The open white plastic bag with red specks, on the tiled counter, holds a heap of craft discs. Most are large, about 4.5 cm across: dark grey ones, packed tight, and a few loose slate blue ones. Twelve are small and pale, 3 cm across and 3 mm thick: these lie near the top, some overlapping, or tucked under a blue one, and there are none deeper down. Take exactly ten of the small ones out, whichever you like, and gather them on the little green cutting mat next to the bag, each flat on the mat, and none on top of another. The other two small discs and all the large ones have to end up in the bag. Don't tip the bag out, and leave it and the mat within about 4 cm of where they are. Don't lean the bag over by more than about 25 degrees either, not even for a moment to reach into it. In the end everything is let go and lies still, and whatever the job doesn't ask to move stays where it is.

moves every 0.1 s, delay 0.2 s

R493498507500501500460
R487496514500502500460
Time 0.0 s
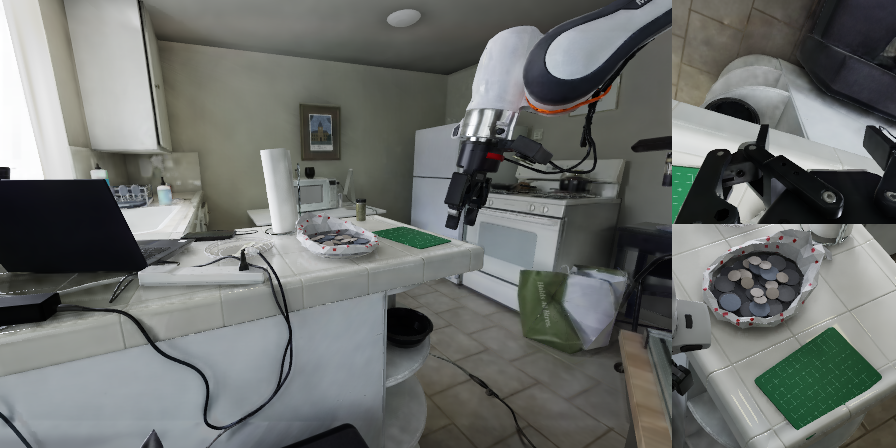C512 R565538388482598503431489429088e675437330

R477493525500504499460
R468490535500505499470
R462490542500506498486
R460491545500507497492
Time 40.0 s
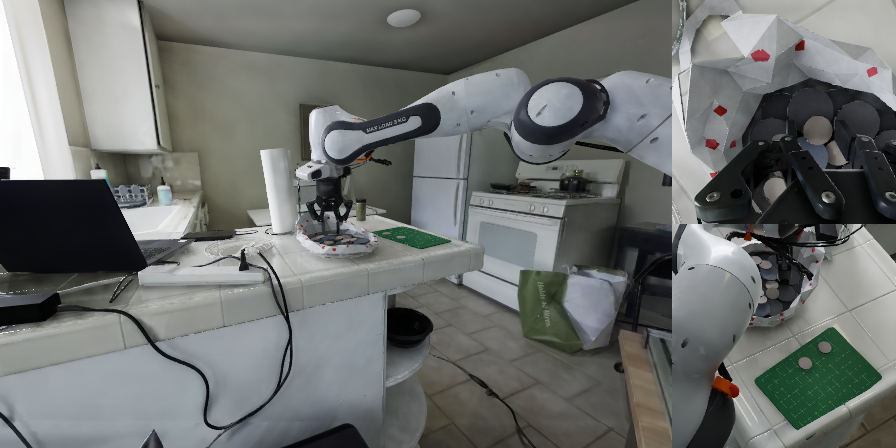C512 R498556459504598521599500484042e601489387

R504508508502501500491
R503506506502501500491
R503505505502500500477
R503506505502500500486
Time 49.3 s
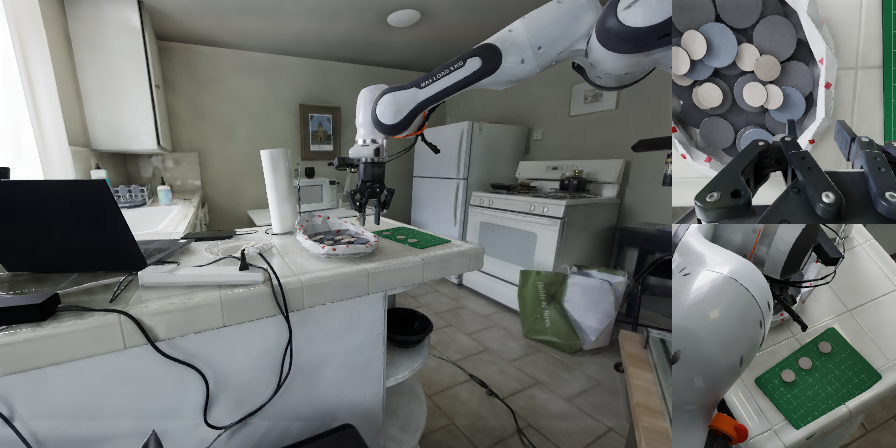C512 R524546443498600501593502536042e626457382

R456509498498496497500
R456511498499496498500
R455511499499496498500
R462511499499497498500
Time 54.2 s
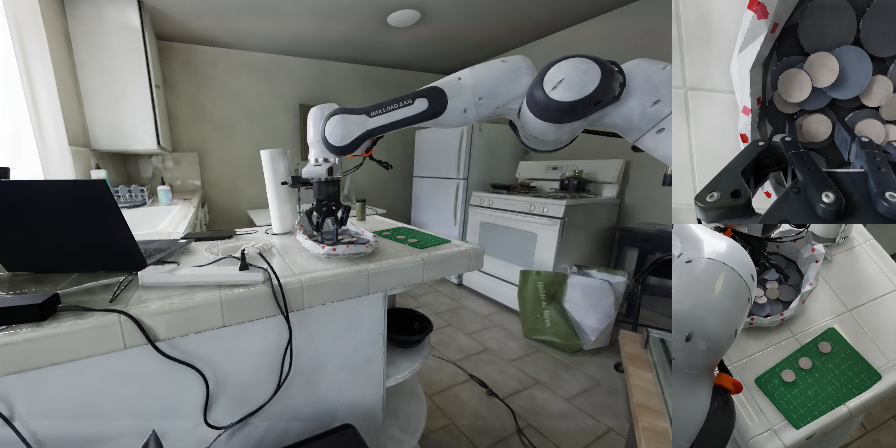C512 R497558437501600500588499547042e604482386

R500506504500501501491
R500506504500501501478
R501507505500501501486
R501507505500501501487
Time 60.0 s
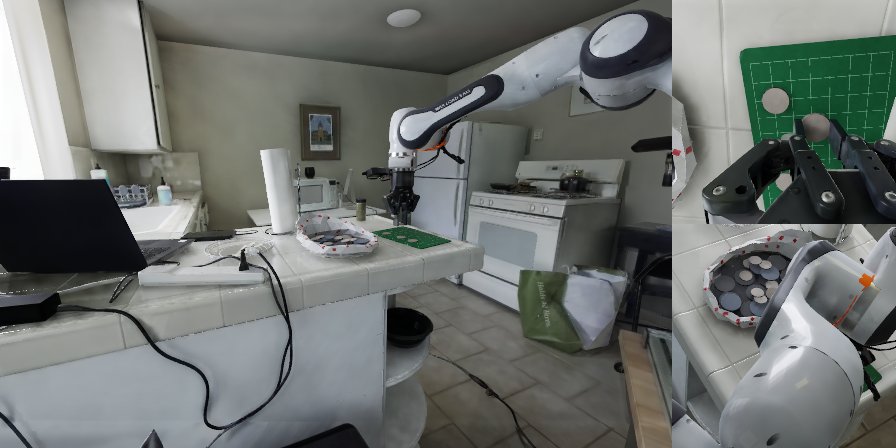C512 R556556476498600497590503544029e640461396

R508513498504498498490
R506513499503499499490
R503512498503500499490
R502510497503500499490
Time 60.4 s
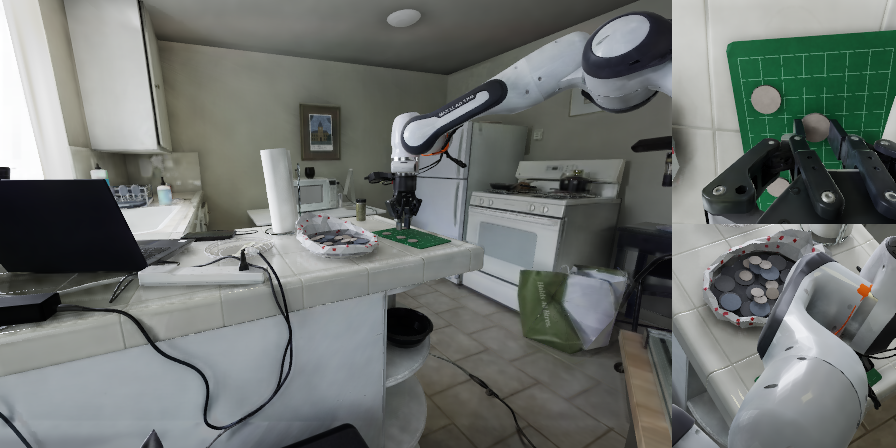C512 R558558476499600497589502546029e642462398

R501508497504500499490e514502507
R502506498504500499514e515502507
R502505497503500500513
R503502497503500500513
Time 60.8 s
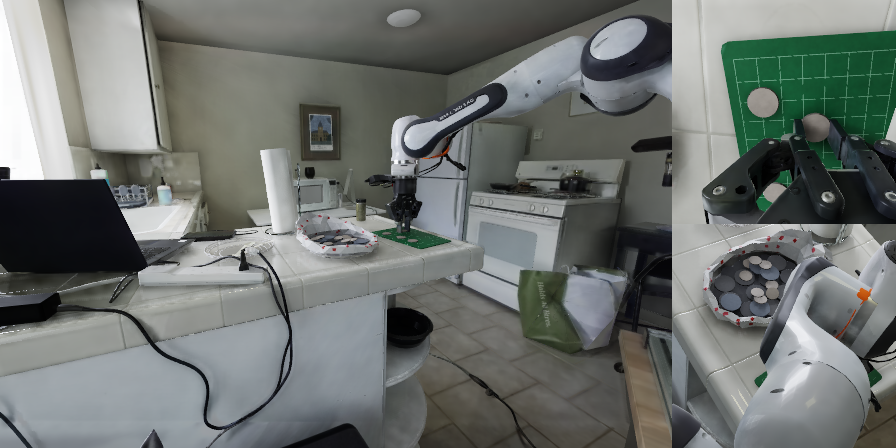C512 R557560476500600497589502546034e643463399

R504499497503500499500
R503499497503500499500e511499502
R502499496503500498500e510499502
R503500496503500498500
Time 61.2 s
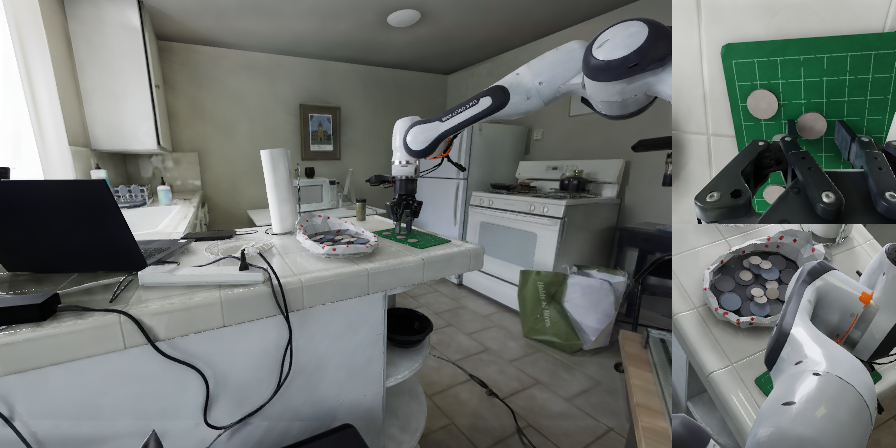C512 R557560476499600497589503546042e645463400

R504502496503500498500
R504502496503500498500
R504502495502501498500
R503502495
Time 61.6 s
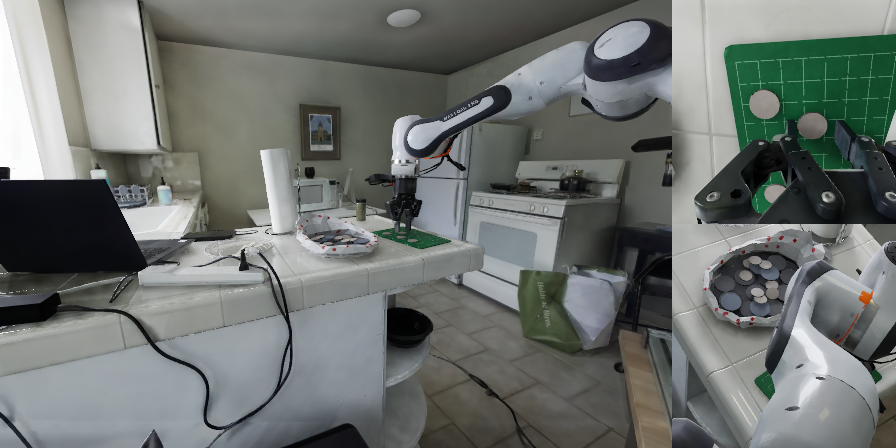C512 R557559476499600498589502546042e646464401

R503502496
R502501498
hold
hold
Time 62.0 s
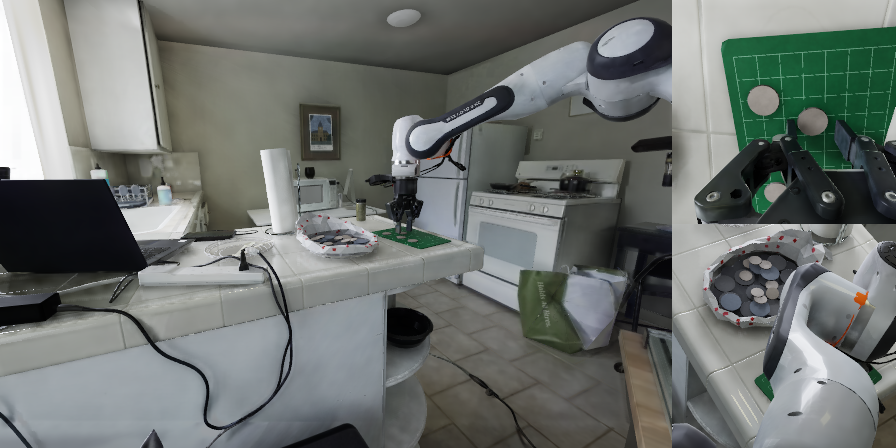C512 R558560475500600499589500546042e647463401

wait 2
R497488500
R495477498
R484471492
R475468485
R471469480
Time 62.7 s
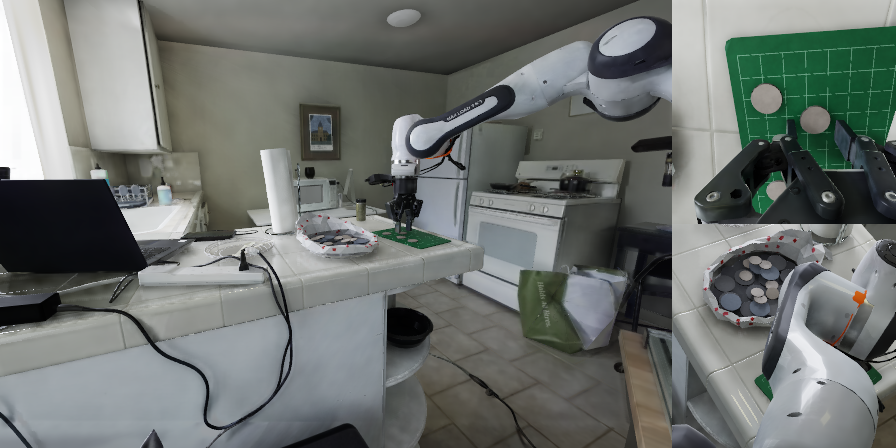C512 R556557475499600500589501546042e647463400

R464476476e483502497
R461482475e480506499
R459487475
R469493485
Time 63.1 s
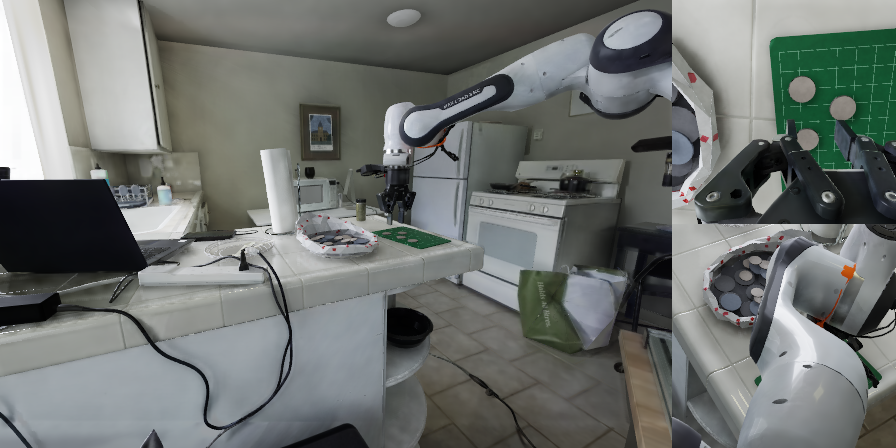C512 R547550468499600500589501546042e644462399

R467497486
R464499485
R459499482
R467500487
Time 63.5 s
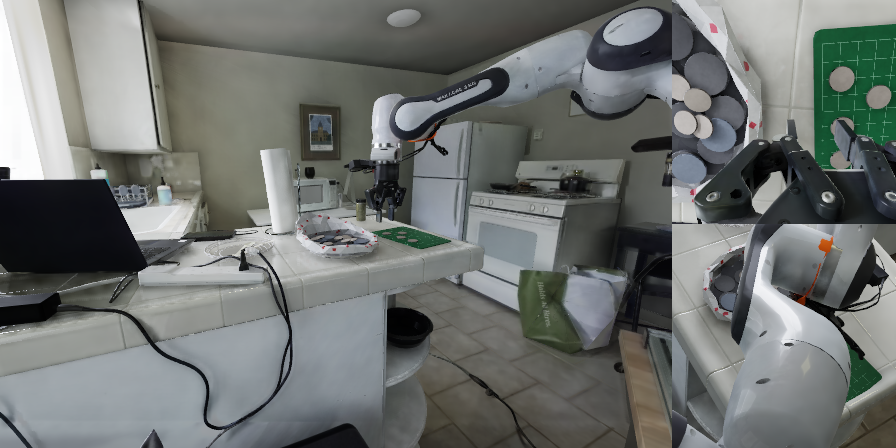C512 R538548461499600501589500546042e639463398

R465500486
R463500485
R458501482
R466501487
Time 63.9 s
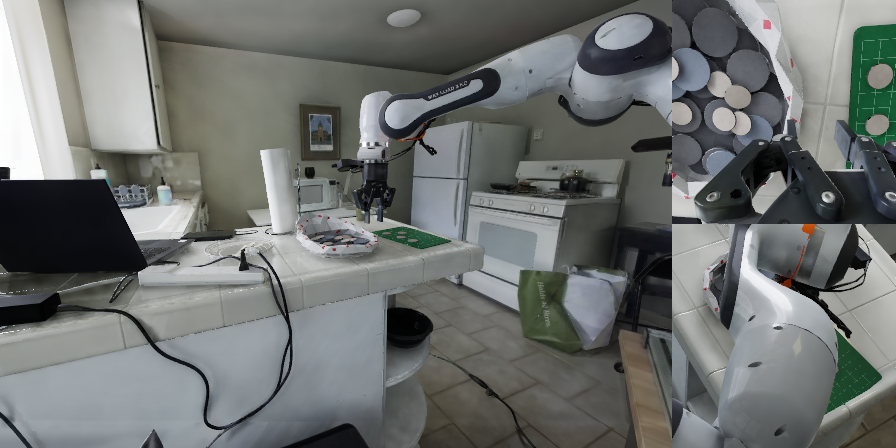C512 R528547455499600500589501546042e634466398

R465502486
R463502485
R458502482
R466502487
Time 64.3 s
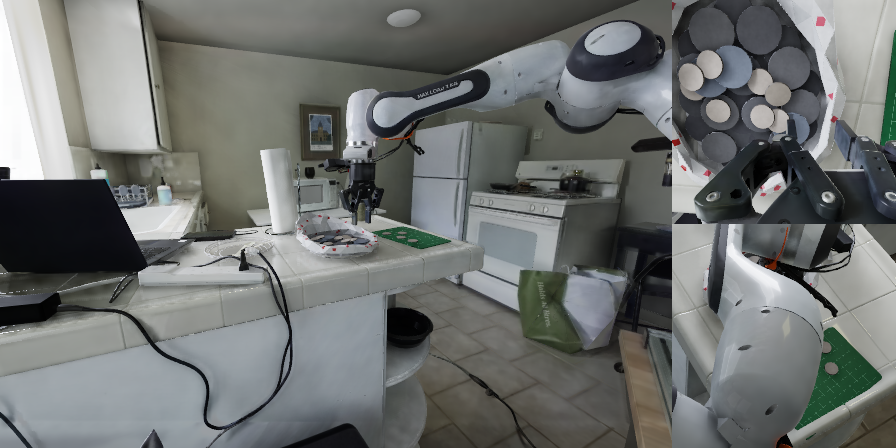C512 R517547449499600500589501546042e626470397

R464504485
R464506485
R464507485
R469506487
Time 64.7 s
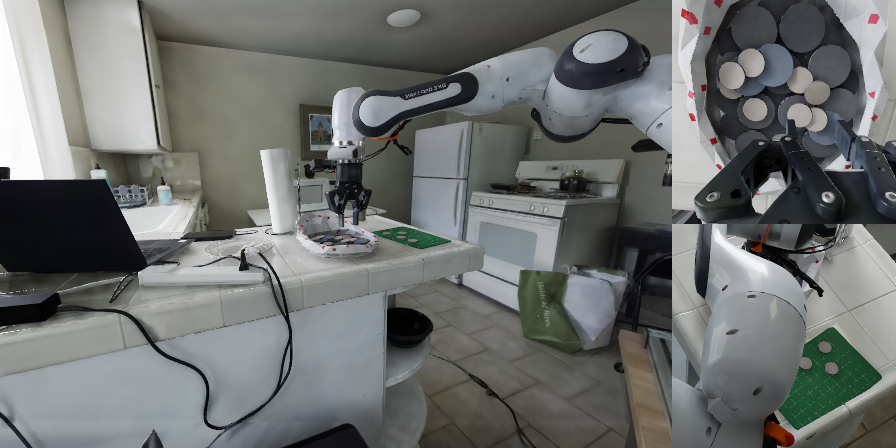C512 R509547444499600500589501546042e620473395

R474510490
R479512493
R482513494
R485513495
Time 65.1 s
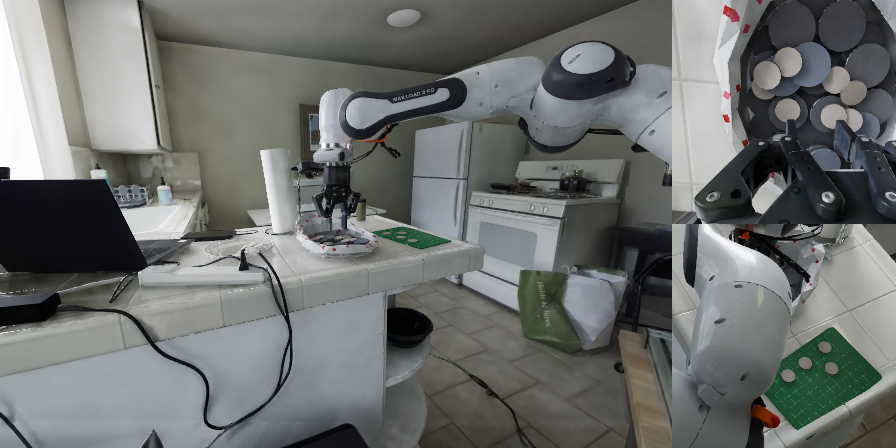C512 R502549440499600500589501546042e614478394

R486511495
R489507496
R492507497
R494507498
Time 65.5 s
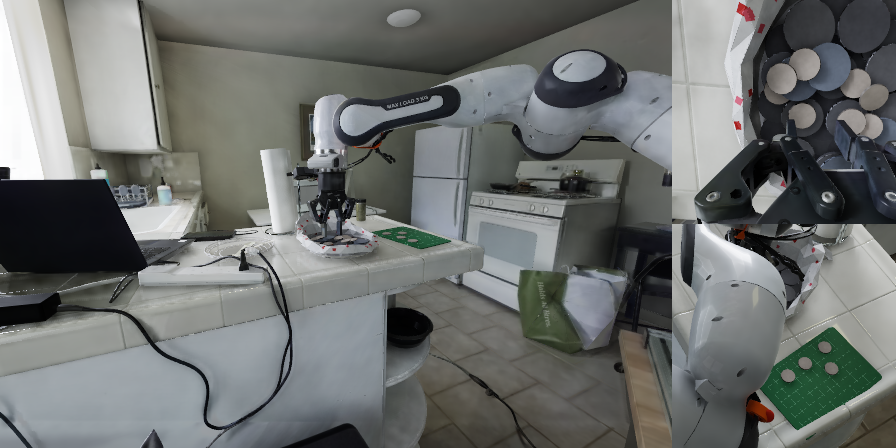C512 R499553438499600499589501545042e611481394

R495509499
R494511499
R494509499
R493507499
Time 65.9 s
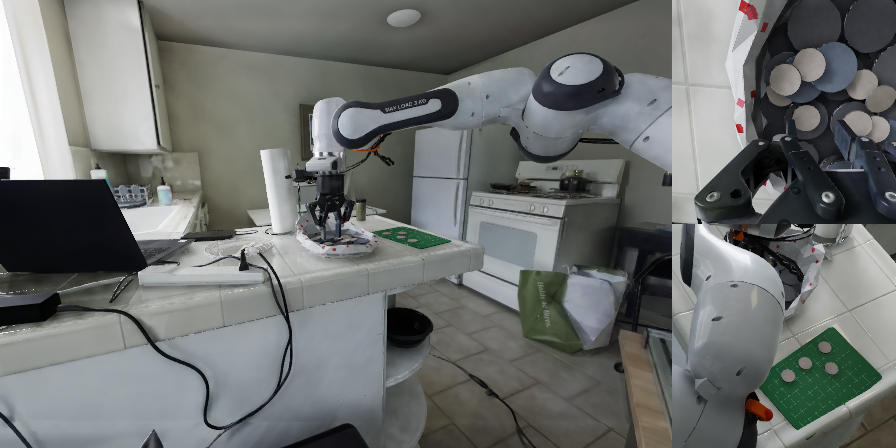C512 R499555438500600499589501545042e611482394

R493504499
R493502499
R493501499
R493501499
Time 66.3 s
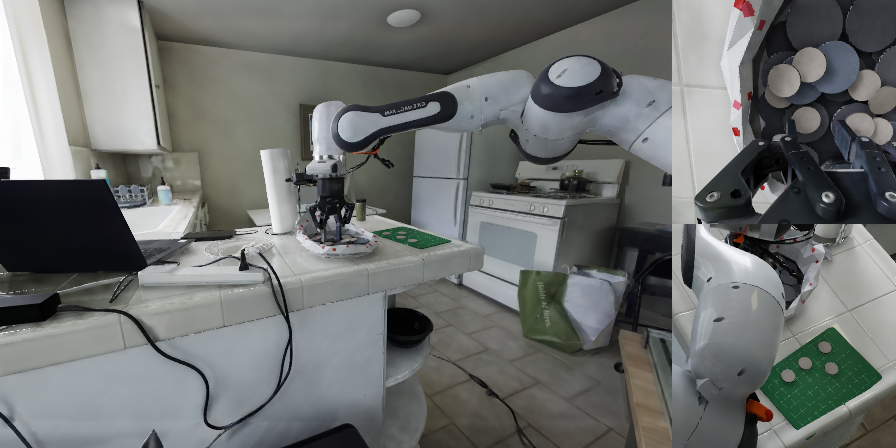C512 R499556438500600499589500545042e610483394

R493501499
R494501499
R497501500
hold
R502500501
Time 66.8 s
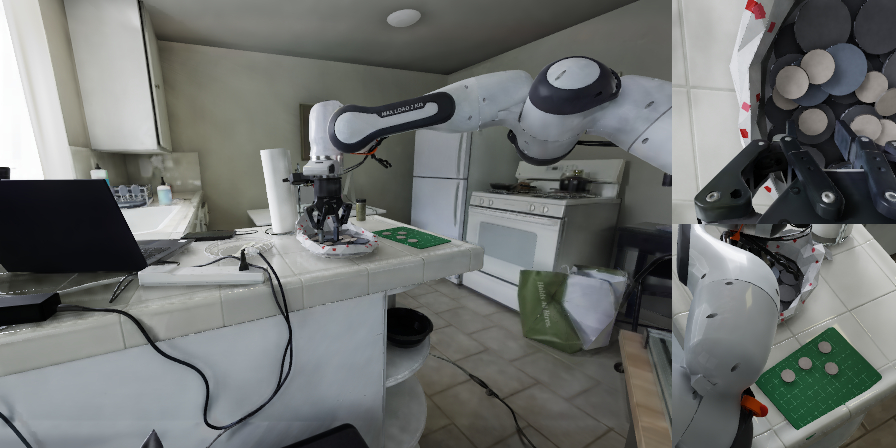C512 R497556437500600500589500545042e609484393

R503500501
R503499500
R503499499
R502499499
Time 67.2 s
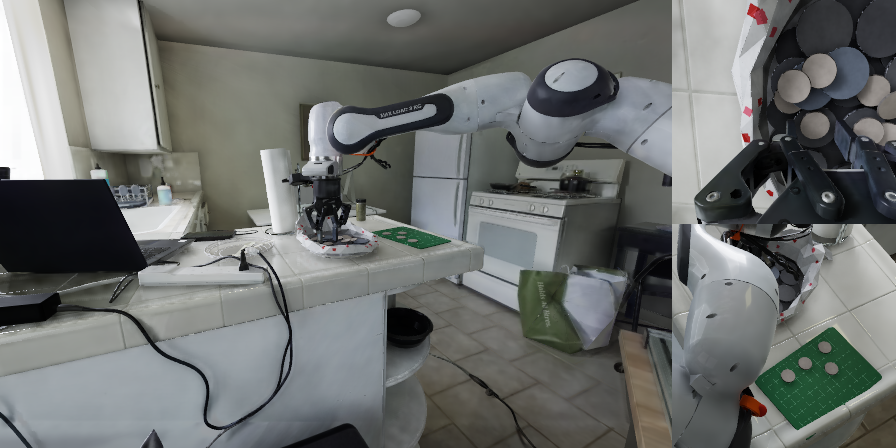C512 R497556438500600500589500545042e608484393

R502499499
R501499499
hold
hold
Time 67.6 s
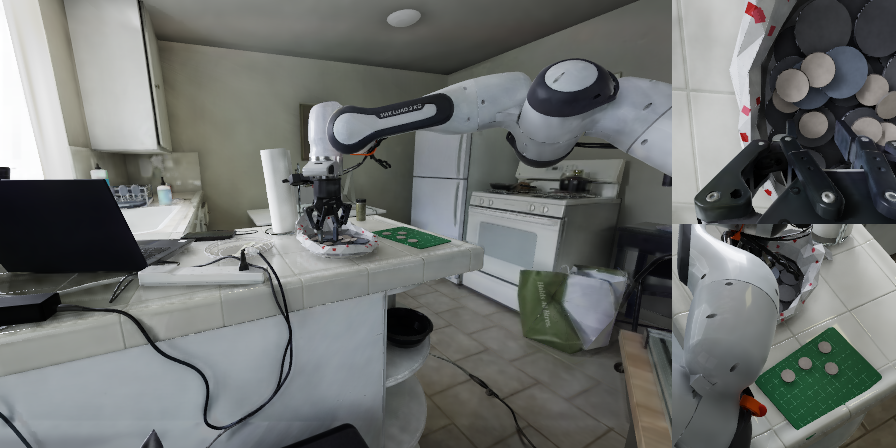C512 R497556438500600500589500545042e608485393

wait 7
R500505500
R499511500
R499512500
R498513500
R498512501501500500491
R498509501501500501491
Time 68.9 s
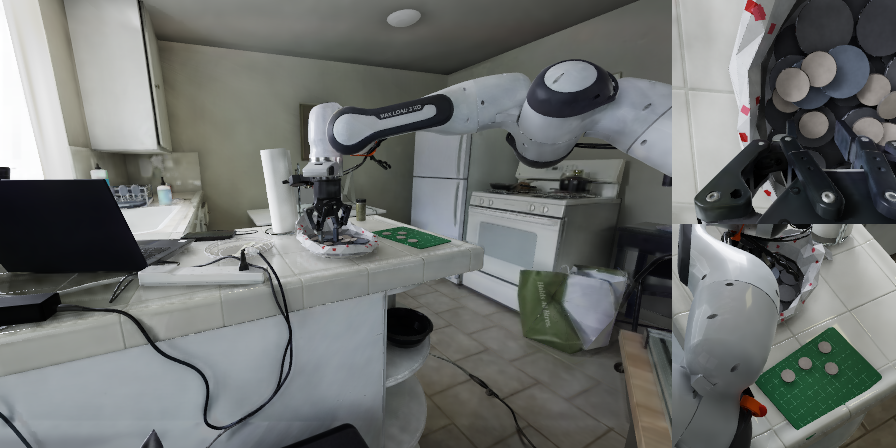C512 R497557438501600499589500546042e608485393

R498507502501500501478
R497507502501500501486
R497506501501500501487
R497506501501499501491
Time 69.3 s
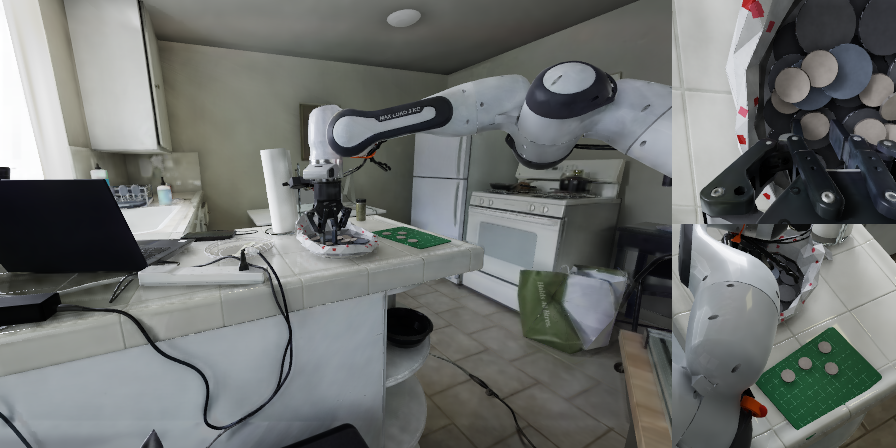C512 R497558438501600499589500546028e608485393

R498499500501499501491
R499492500501500501490
R500485500
R500478500
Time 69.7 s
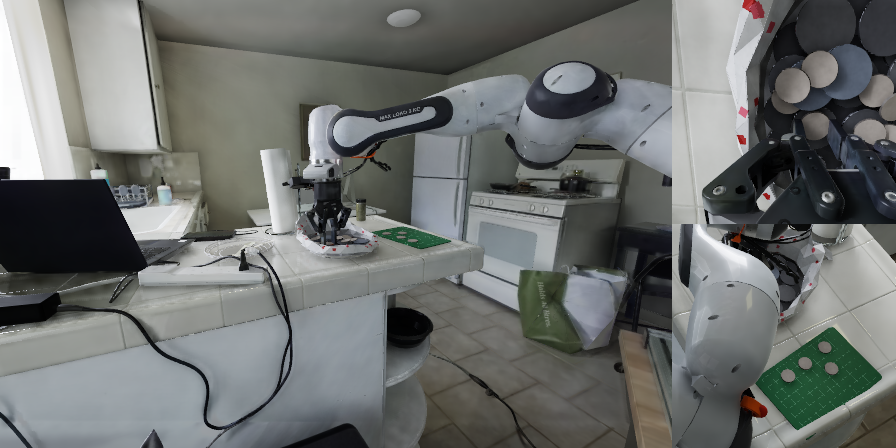C512 R497558438501600499589500546028e608485393

R500470500
R502465500
R503472499
R503480498
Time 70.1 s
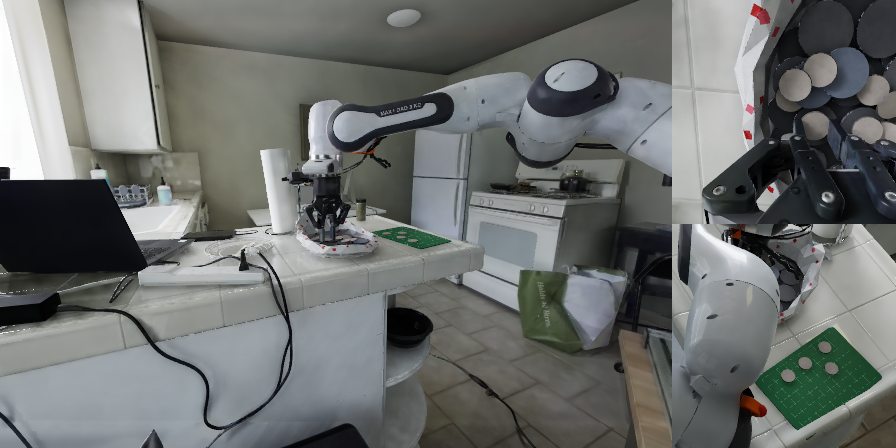C512 R496553438499600500589501546029e608484392

R502489497
R502494496
R502495496
R501494496
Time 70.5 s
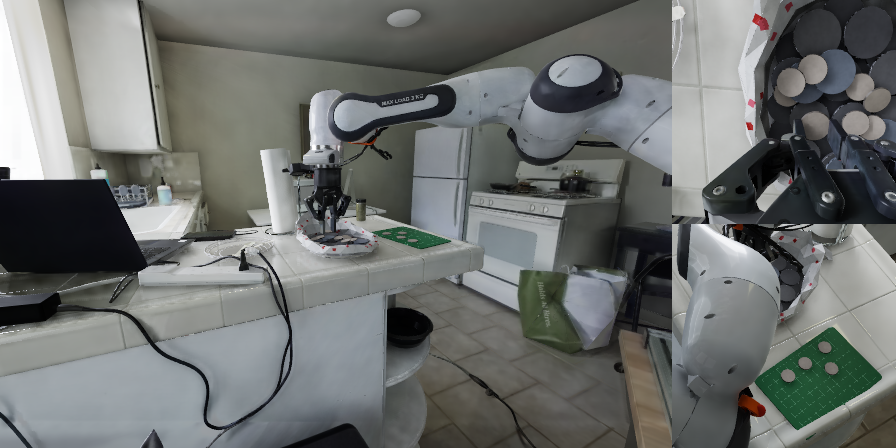C512 R497550438499600500589501546029e608483392

R501494497
R500494498
R500496499
hold
hold
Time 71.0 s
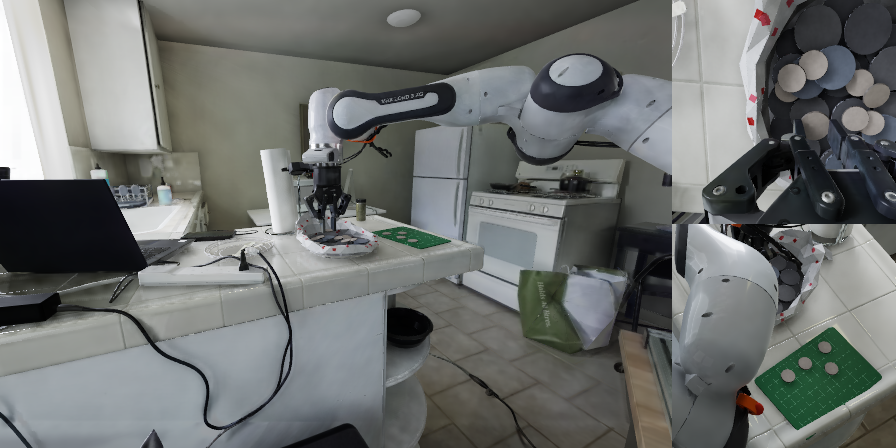C512 R497548437500600500589500546029e608483391

R501501501
hold
hold
hold
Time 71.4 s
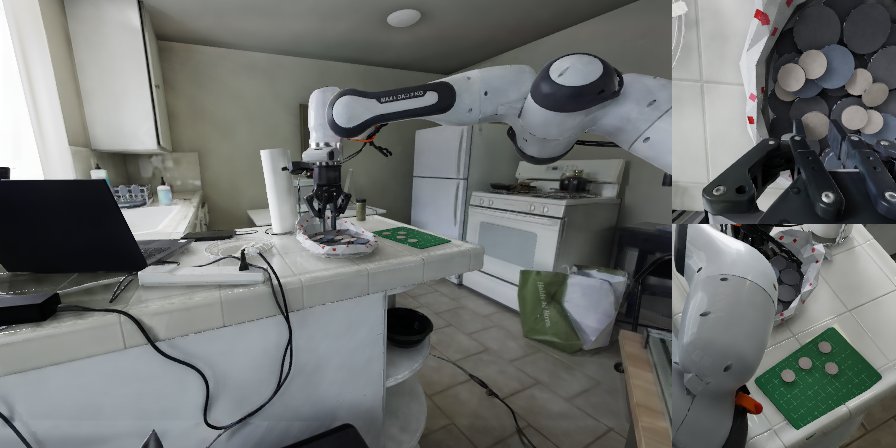C512 R497548438500600500589500546029e608482391

hold
R512500504
R524500509
R537500514
R547501517
R552502516
R541502508
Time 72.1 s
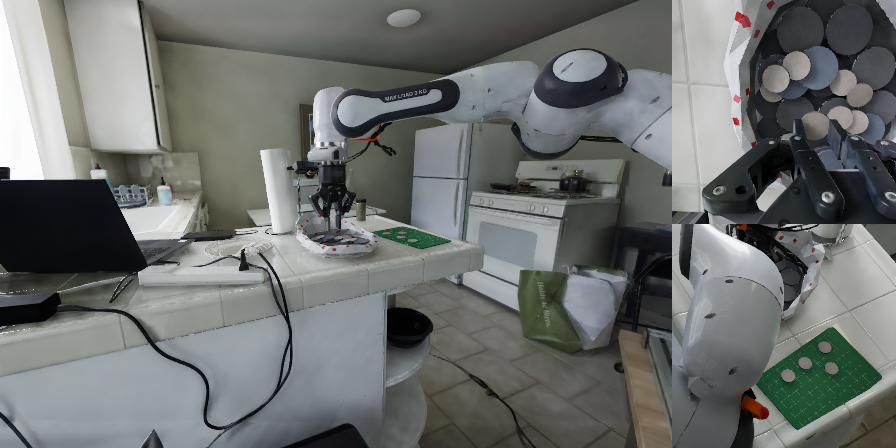C512 R504547442501600500589499545029e613479393

R541502504
R540502503
R544503505
R537502503
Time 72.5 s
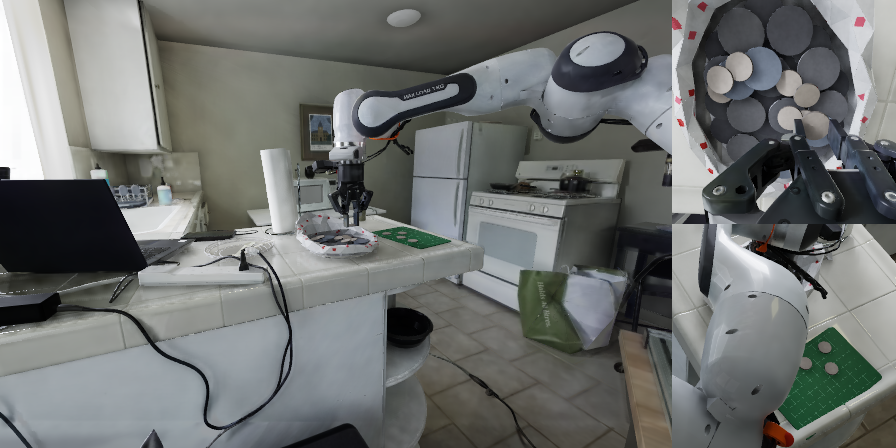C512 R516547447501600499590499545029e623471396

R539502505
R541502505
R544502506
R536502503
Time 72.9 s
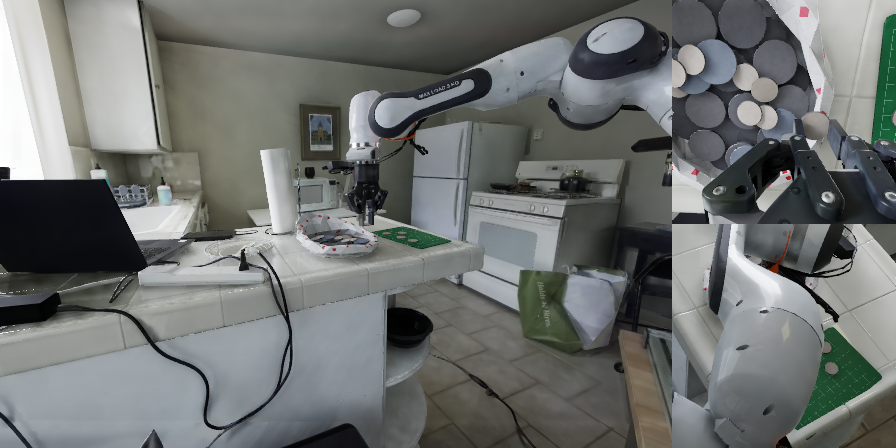C512 R527548452501600499590499545029e632466397

R538502504
R539503504
R542504506
R535503504
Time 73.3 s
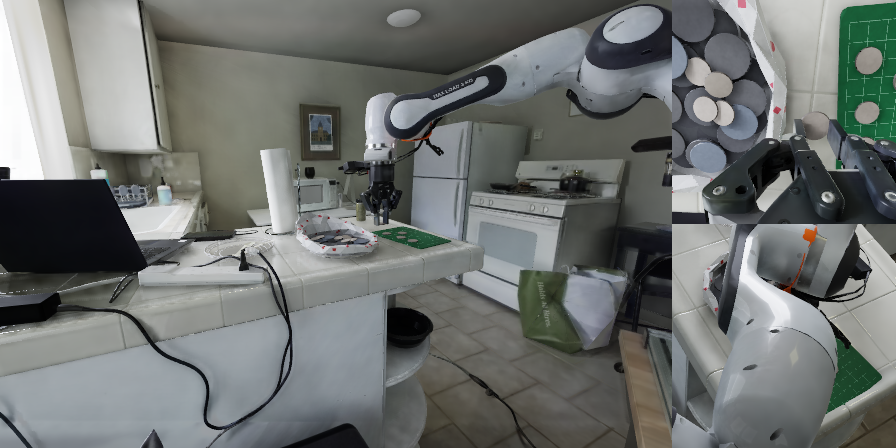C512 R539549456501600499590499545029e640461396

R536504504
R537505504
R538505505
R539510505
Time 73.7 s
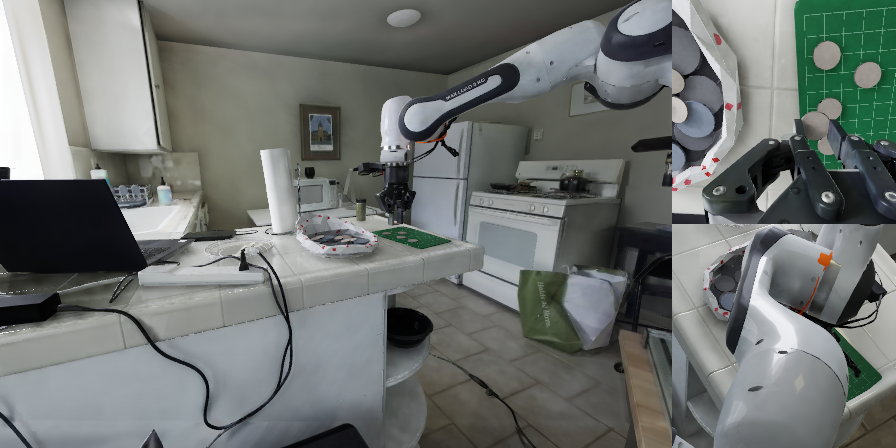C512 R551550461501600498590500545029e647457394

R535512504
R529513502
R519515498
R511515496502498501490
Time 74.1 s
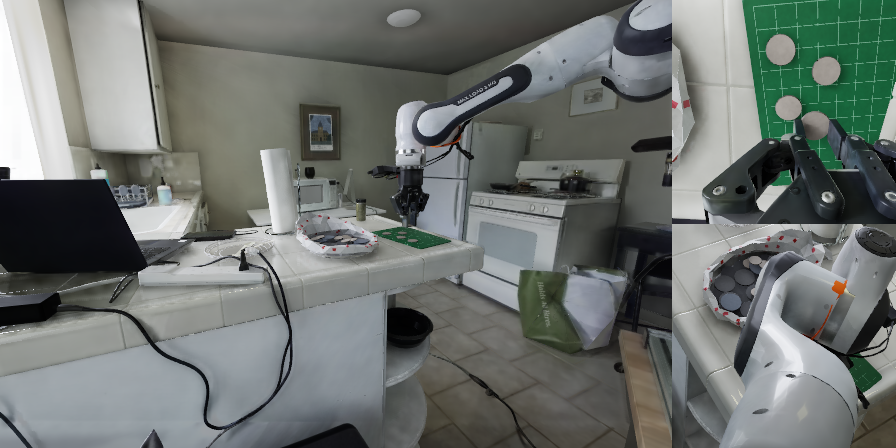C512 R562554465501600498590500544029e651455393

R506514494502498501490e514500503
R504511495502498501490e513502504
R502510497503498501490
R499511500503498502490
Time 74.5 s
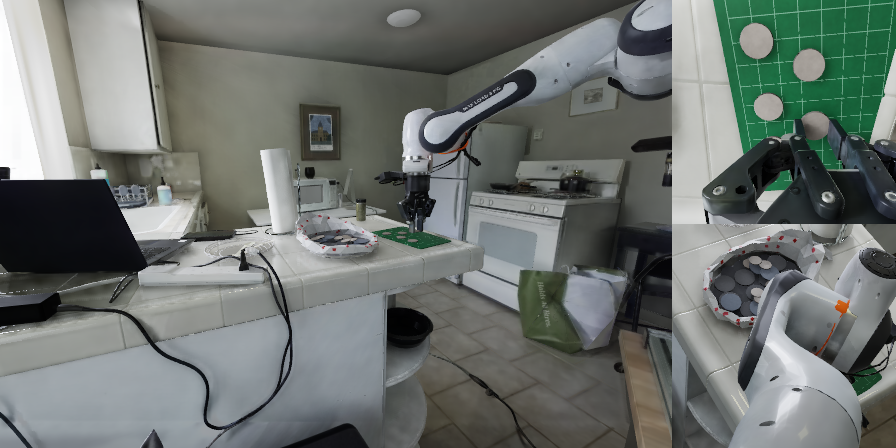C512 R566557464502600497589500545029e654455394

R496512501503498502490
R494511500503498502490
R494509501503499502490
R494507501503499502514e512509512
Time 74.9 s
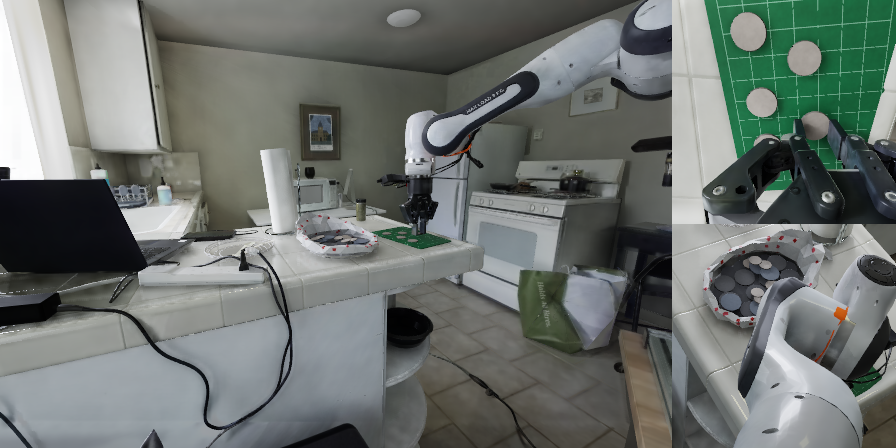C512 R567559463502600497589500545029e655455394

R494506502503499502513e513510512
R494503501503499502513
R494500500502500502500
R495499500
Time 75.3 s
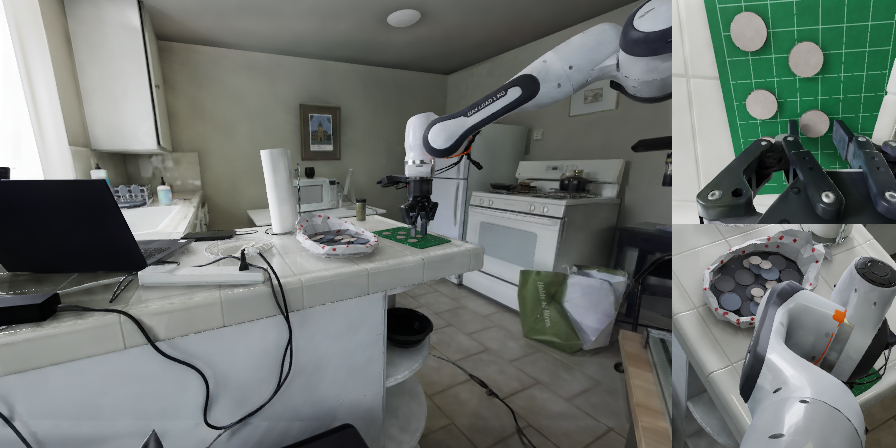C512 R566560464502600498589499546042e656456395

R496499500
R496500500
R497500500
R497500500
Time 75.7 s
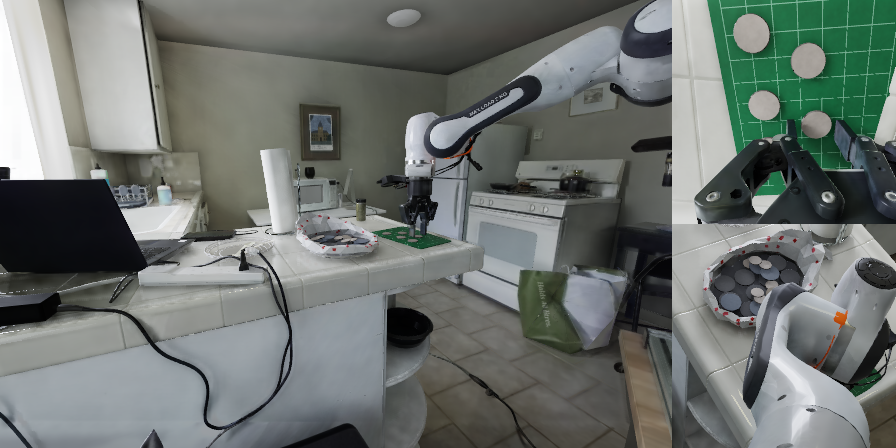C512 R566560464500600498589501546042e657457396

R497500500
R497501500
R498502500
R499502500
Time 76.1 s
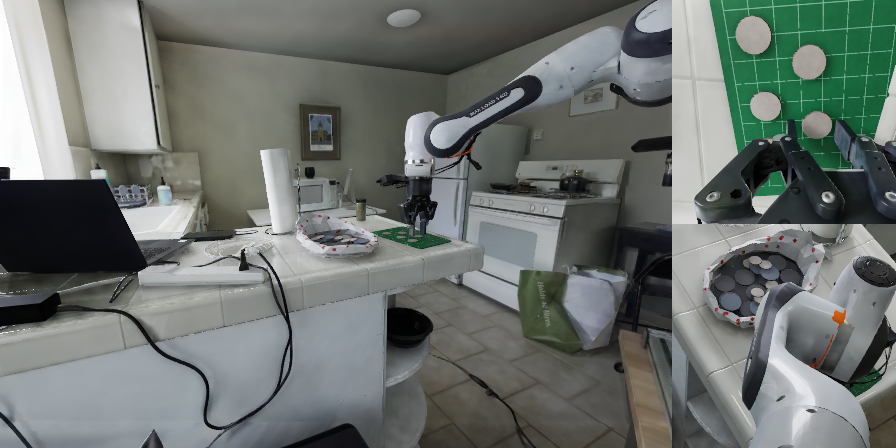C512 R565559464501600499589500546042e657457396

hold
hold
hold
hold
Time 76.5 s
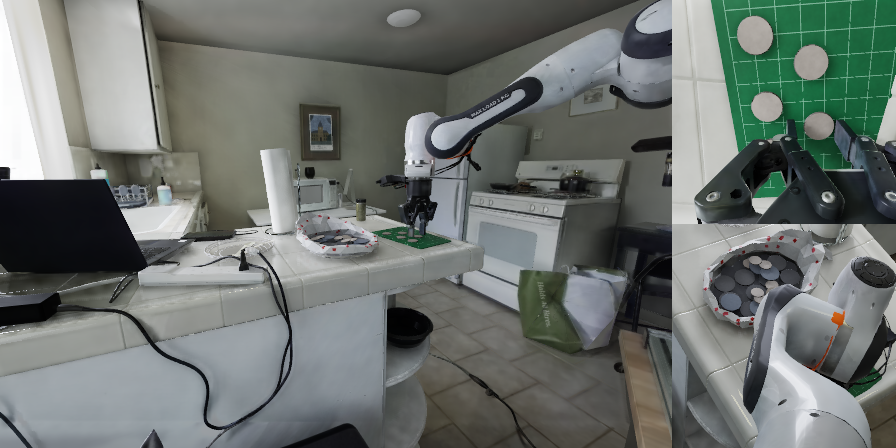C512 R565560464500600499589500546042e658457397

hold
R497488499
R493476498
R480471496502500501500
R470469494502500501500
R464471491502500501500
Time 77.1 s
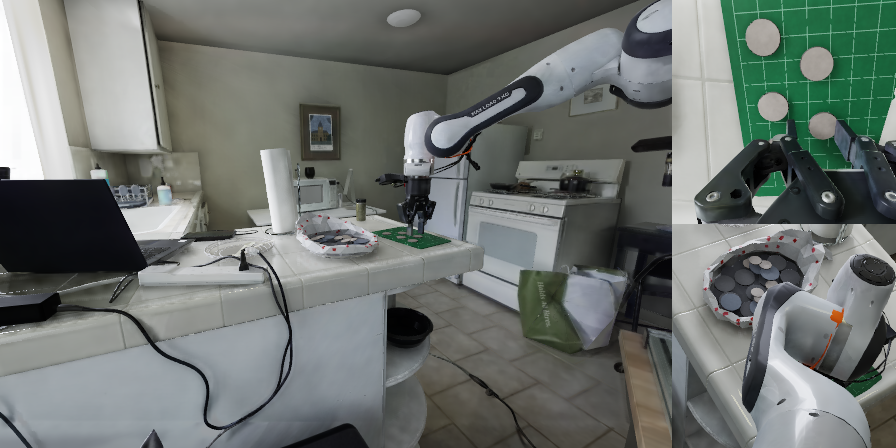C512 R562557463498600500589502546042e657457397

R471478493
R468484492501500500500
R464487493501500500500
R458490493501501501500
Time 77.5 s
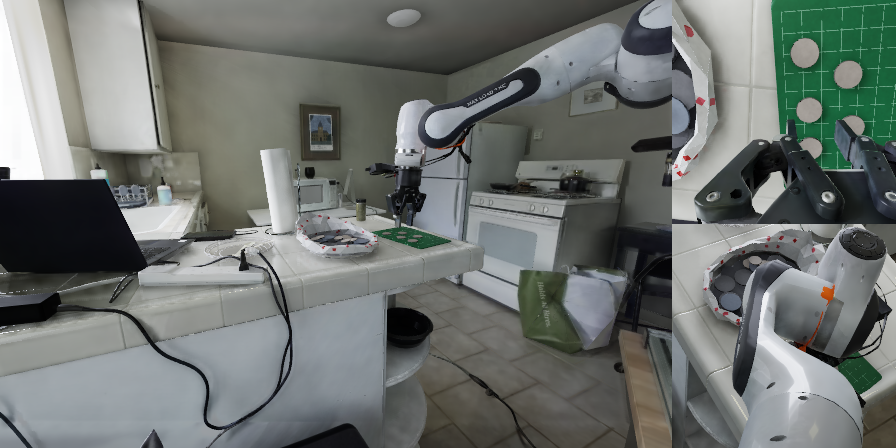C512 R552551460494600503588504546042e654457396

R464493496
R461496496501500501500
R458498497501500502500
R453498497501500503500
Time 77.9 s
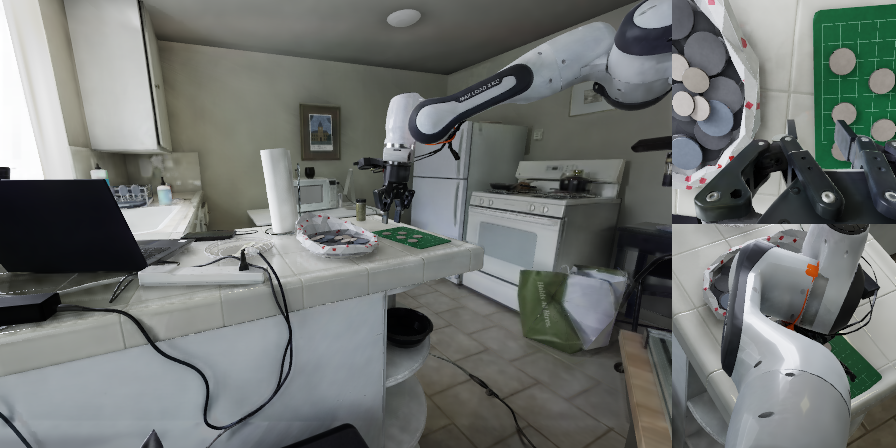C512 R541548457492600505589505546042e649458396

R459499498
R457500498501500502500
R455501498502500503500
R452501498502500503500
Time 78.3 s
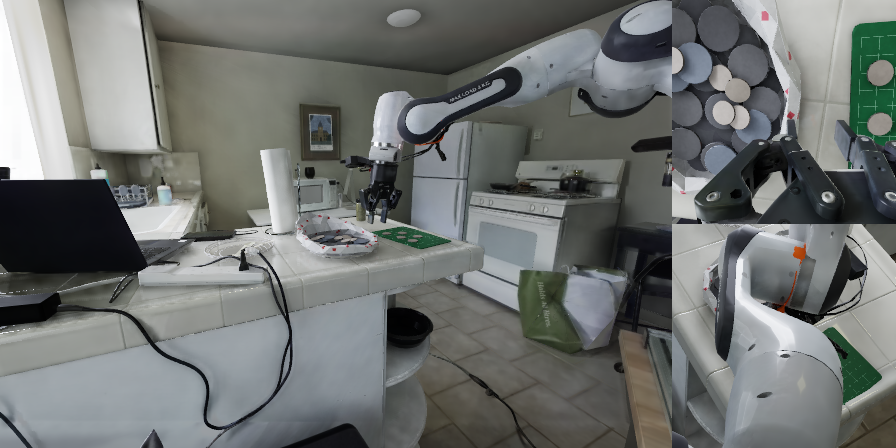C512 R529547454488599507588507547042e643462398

R459501498
R464505499501501502500
R469508501
R473509503
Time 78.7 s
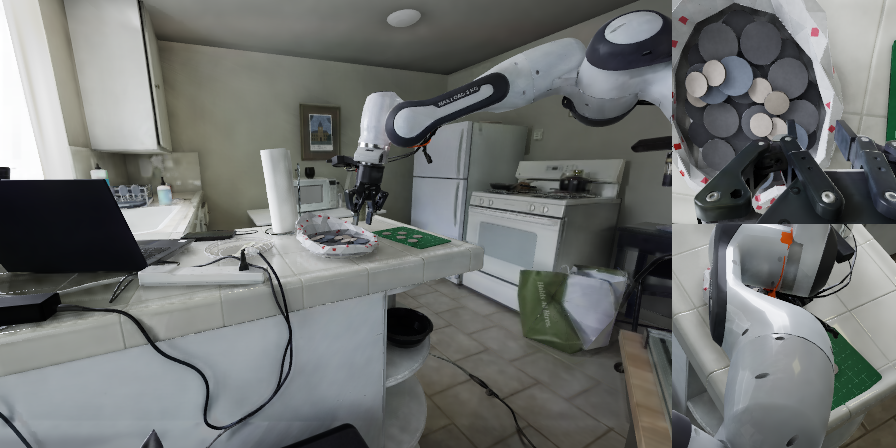C512 R519548452485599508588509547042e638465399

R476509503501500501500
R478508503
R483505503
R488505503
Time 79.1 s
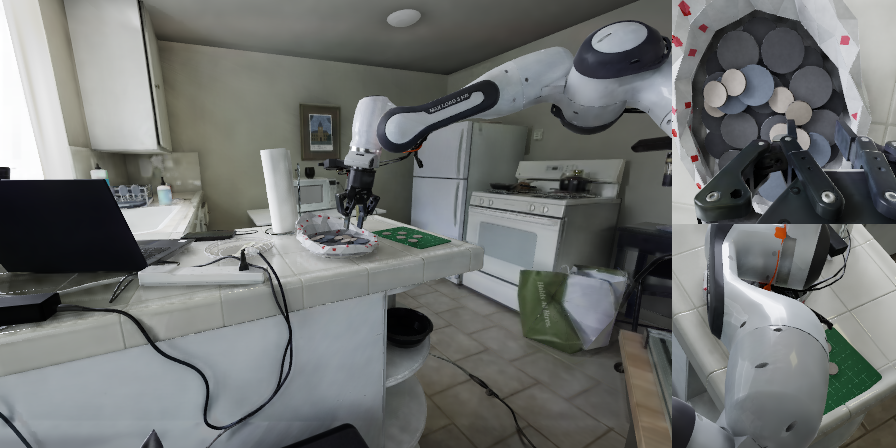C512 R513551451484598508588510546042e634468400

R490505504
R492507504
R492508504
R492508503
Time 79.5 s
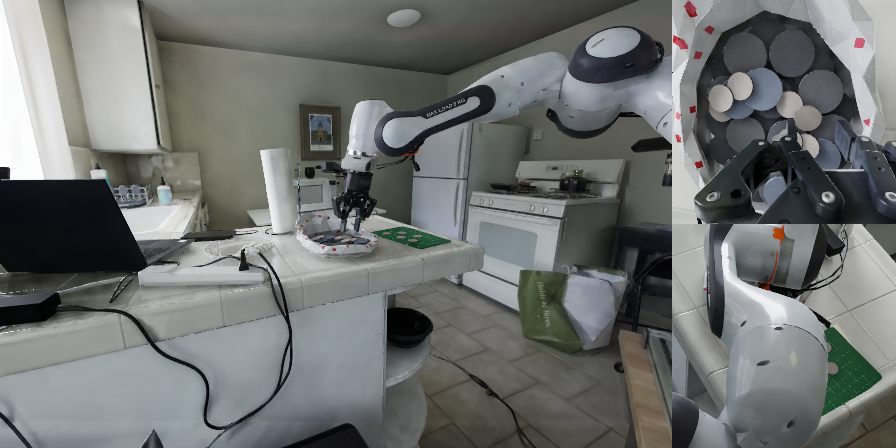C512 R512553451484598508588511546042e633470401

R492506503
R492503503
R493501503
R493499503
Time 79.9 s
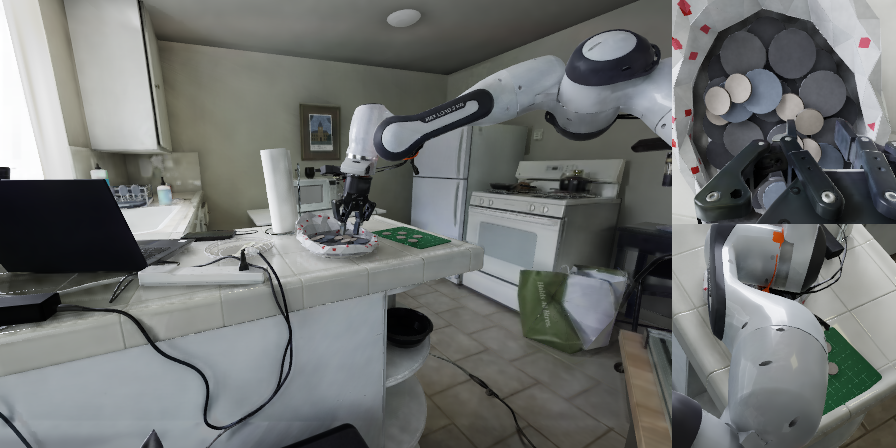C512 R512555451484598508588511546042e632471401

R493499503
R494499503
R494499503
R496500502
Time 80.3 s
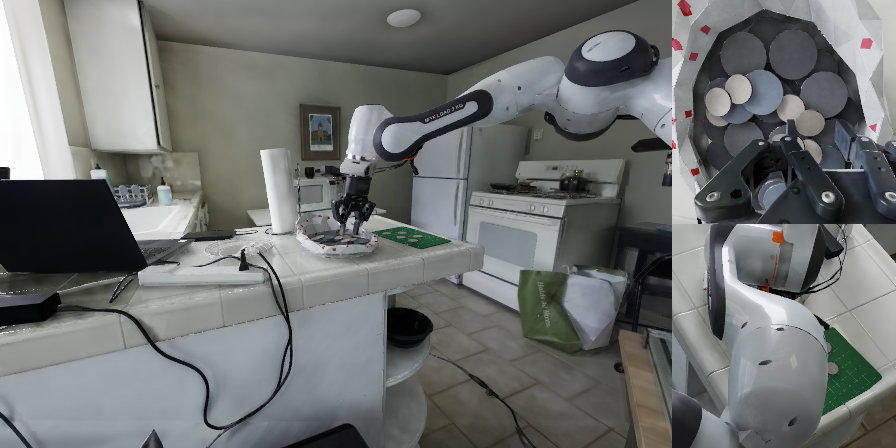C512 R511555451484598509588511546042e632471401

hold
hold
R503500500
R503500499
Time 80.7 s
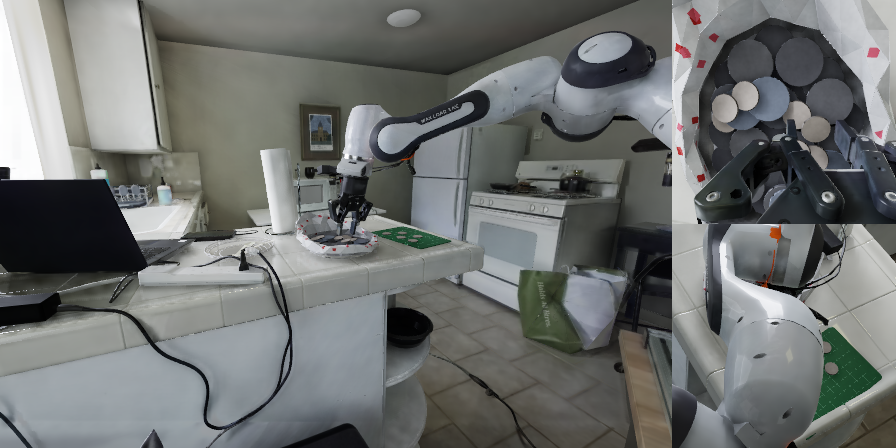C512 R509555452483598510588510546042e630471401

R503500499
R502499498
R502499498
R501499499
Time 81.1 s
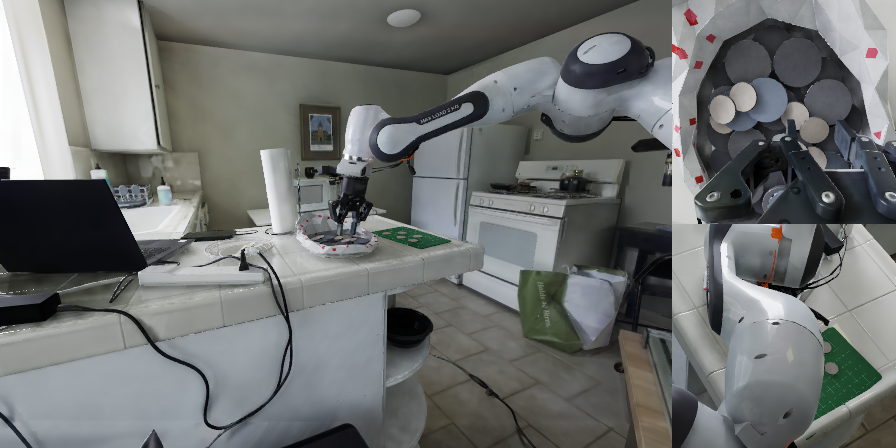C512 R510555452484598509588510546042e630472401

R501499499
R501499499
R501499499
R501499499
R501499499
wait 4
R500501500
R499503501500501500500
R498508501
R497512501
R497514501
R497514502
R497512502501500500491
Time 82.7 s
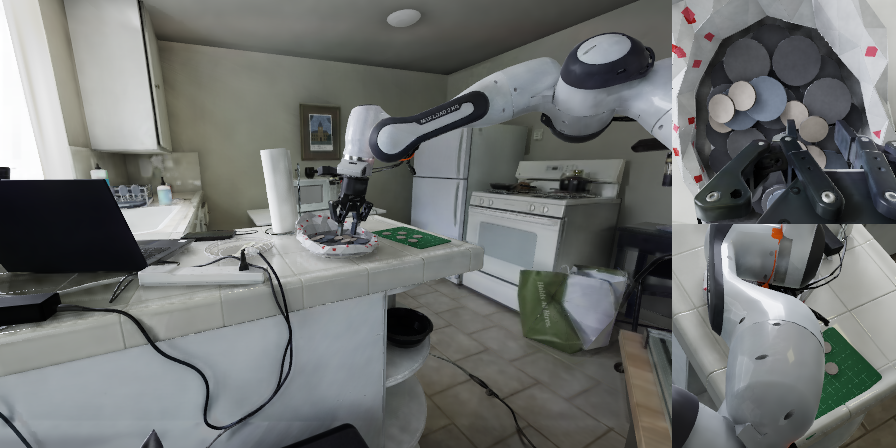C512 R510556452484598508588510546042e630472401

R496509503502500501491
R496506503502500501478
R496507502502500501486
R496507502502500501487
